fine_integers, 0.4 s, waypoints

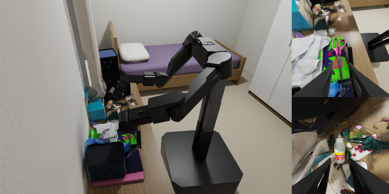R 625 -133 66, 47 -21 -86, -83 23 -51, 45. L 507 251 123, -6 -66 -75, -100 7 2, 40. Camera 496 1074 904, -9 -82 -56, -99 11 0
62475,-13303,6595,-16713,22446,-6742,4527,50689,25126,12258,17291,-18355,6406,3964

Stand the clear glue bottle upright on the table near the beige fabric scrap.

62388,-14033,6139,-16838,22504,-6965,4513,50708,25179,12294,17192,-18437,6558,4092
